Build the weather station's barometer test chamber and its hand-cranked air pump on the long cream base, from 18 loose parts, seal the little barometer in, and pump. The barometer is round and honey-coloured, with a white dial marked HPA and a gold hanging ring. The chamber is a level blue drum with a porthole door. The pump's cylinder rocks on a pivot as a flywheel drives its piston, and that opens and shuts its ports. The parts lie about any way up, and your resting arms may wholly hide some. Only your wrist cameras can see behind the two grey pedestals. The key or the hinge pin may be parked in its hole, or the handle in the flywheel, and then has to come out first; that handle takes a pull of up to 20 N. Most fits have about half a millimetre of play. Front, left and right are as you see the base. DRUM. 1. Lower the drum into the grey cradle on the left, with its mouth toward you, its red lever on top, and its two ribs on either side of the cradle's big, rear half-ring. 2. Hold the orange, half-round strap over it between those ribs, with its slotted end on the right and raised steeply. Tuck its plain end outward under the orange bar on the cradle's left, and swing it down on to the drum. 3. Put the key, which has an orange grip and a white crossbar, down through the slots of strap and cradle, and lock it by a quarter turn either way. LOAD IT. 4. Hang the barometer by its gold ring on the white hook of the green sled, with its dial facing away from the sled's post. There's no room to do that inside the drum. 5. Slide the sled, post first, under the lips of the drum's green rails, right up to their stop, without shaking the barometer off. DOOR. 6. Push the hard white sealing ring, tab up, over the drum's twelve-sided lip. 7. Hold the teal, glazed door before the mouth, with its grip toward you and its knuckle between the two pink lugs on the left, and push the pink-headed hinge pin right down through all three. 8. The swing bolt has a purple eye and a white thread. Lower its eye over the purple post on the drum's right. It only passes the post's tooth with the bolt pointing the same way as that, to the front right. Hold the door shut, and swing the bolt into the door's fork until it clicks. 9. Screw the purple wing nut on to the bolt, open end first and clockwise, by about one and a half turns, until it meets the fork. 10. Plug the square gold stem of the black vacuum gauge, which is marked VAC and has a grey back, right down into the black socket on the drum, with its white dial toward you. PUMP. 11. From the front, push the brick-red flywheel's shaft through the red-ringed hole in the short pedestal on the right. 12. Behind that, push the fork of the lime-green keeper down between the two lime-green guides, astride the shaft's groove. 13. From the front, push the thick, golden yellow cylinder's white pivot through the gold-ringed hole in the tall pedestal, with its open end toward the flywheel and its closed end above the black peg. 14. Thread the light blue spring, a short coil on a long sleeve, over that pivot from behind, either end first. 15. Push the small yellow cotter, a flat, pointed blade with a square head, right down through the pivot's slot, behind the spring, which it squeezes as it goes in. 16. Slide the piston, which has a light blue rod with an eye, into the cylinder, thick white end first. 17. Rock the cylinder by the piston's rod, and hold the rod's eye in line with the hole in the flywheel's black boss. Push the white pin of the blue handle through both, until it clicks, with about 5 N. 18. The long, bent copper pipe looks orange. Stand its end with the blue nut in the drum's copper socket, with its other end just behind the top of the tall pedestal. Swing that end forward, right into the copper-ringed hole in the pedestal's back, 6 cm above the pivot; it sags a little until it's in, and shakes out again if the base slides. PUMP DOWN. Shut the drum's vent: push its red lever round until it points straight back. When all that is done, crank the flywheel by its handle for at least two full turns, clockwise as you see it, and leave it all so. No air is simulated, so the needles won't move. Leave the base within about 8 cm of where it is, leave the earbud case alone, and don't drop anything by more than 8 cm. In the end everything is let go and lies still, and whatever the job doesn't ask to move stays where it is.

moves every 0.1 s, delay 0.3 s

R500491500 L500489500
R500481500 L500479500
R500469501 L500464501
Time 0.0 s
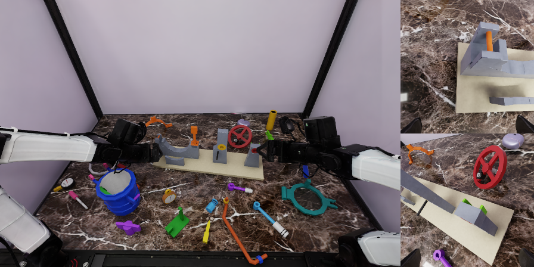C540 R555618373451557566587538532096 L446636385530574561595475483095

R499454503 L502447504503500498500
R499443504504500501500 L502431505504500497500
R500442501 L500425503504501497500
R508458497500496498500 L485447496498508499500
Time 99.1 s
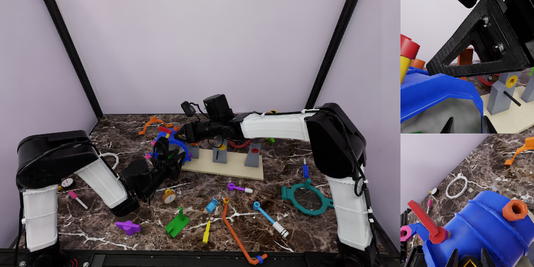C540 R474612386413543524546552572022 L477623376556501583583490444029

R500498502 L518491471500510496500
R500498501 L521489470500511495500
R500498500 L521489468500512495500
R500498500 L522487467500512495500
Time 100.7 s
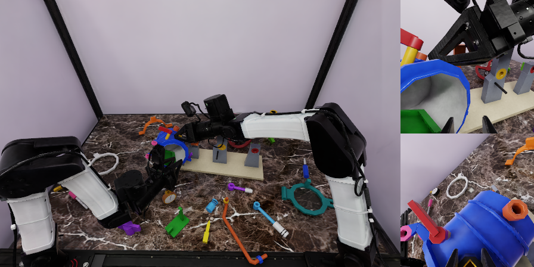C540 R474612386413542524545552573022 L478621365557501582582490443029

R500498501
R500498501
R500498501
R500498501
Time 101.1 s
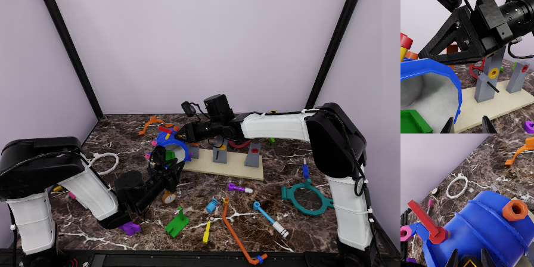C540 R474612386413542524545552573022 L479621365560501580580488441029

R500498501
R500498501
R500498501
R501498499
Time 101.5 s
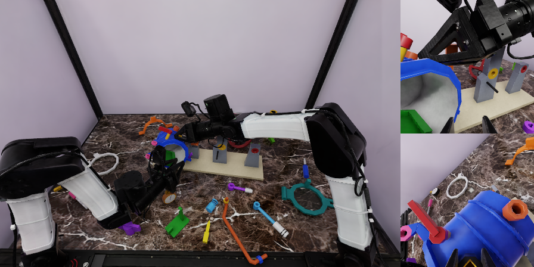C540 R474612386413542524545552573022 L479621364560500580580488441029

R502498498499500499490
R503496497
R504494496
R505495497499502495490
R506496498499505492490
R507494497499506491490
R506492496500506489490
R506490496500506489490
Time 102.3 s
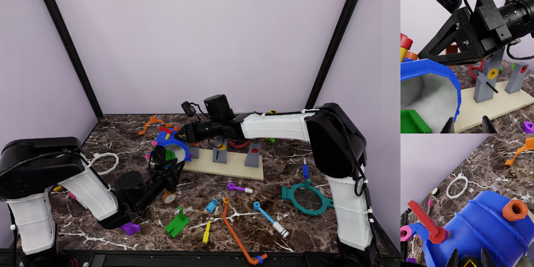C540 R474613386413543525546551572022 L479621364560500580580488441029

R506489497500506489490
R507488497500506490490
R508487497500507490490
R508485498500507490490
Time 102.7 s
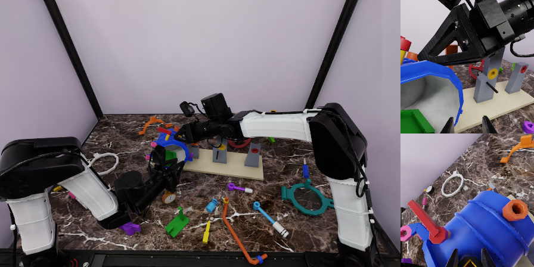C540 R474612386417548528551547572022 L479621364560500580580488441029

R506482497501506491490
R506481497501506491490
R505479498502505492490
R505478499503506492490
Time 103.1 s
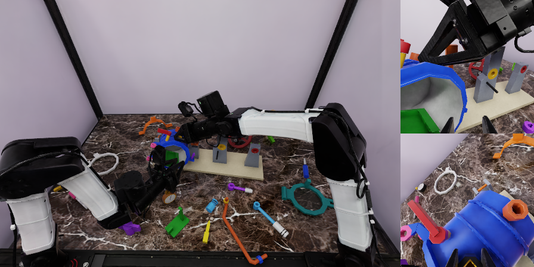C540 R475613385424557531559543568022 L479621364560500580580488441029

R505478499504506493490
R504478500504506493490
R505478502504506493490
R505475505504507493490
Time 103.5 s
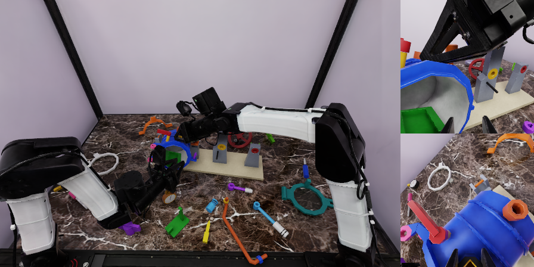C540 R475611383428561533564538567022 L479621364560500580580488441029

R504476507505507494490
R502481508506507494490
R501485510507507495490
R501487511507507494490
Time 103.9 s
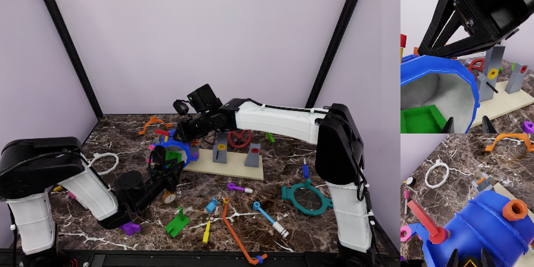C540 R474608382433565535567534566022 L479621364560500580580488441029

R501488512507507494490
R501488513507507494490
R501488513508507494490
R501487513508507494490
